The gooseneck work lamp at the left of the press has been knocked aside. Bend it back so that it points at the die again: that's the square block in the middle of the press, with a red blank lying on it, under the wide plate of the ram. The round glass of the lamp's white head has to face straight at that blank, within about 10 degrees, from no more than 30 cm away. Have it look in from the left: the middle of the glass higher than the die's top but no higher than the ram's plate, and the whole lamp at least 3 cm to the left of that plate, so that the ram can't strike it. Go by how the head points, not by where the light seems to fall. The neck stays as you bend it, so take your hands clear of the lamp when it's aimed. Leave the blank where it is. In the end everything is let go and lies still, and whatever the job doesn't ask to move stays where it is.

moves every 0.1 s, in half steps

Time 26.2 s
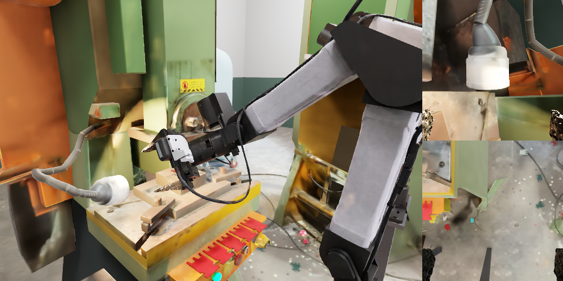C516 R590521468464588531566501575094 L465553378408539499466419548093

hold
hold
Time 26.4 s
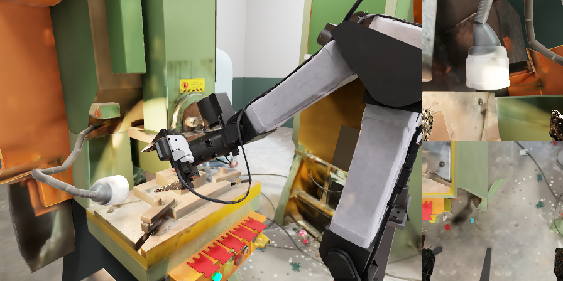C516 R590521468464588531566501575094 L465553378408539499466419548093

hold
hold
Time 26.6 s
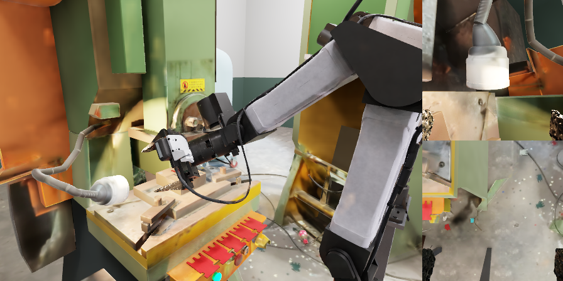C516 R590521468464588531566501575094 L465553378408539499466419548093

hold
hold
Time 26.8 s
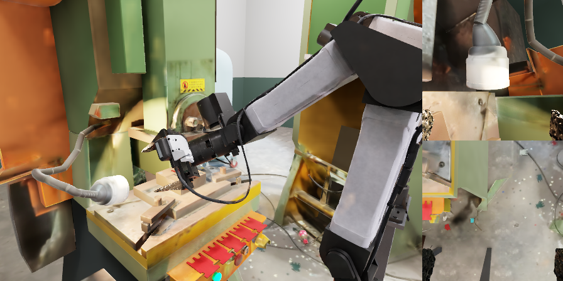C516 R590521468464588531566501575094 L465553378408539499466419548093

hold
hold
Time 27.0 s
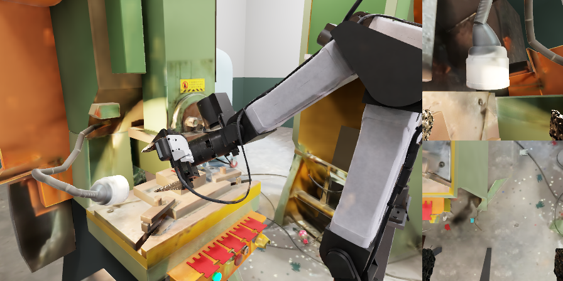C516 R590521468464588531566501575094 L465553378408539499466419548093

hold
hold
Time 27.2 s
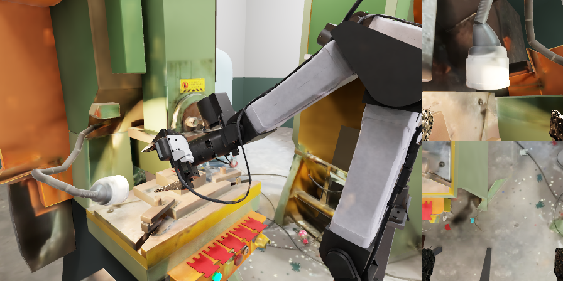C516 R590521468464588531566501575094 L465553378408539499466419548093

done
